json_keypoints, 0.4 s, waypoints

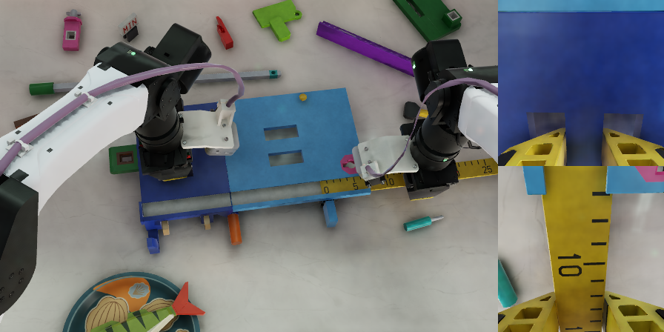R 348 -278 36, 0 1 -100, 99 13 0, 26. L 378 69 41, 5 -10 -99, -99 -13 -4, 21. Camera 3 2 859, 40 -5 -91, -3 -100 4
{"right": {"points": [347.3, -278.4, 155.6, 325.2, -280.8, 35.5, 370.4, -274.8, 35.7]}, "left": {"points": [371.5, 81.0, 160.7, 357.2, 66.3, 40.7, 398.0, 71.6, 42.2]}}

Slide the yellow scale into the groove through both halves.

{"right": {"points": [346.2, -268.2, 155.3, 323.9, -269.7, 35.4, 367.5, -263.7, 35.3]}, "left": {"points": [371.6, 81.1, 160.7, 367.7, 67.6, 41.1, 387.5, 70.2, 41.8]}}
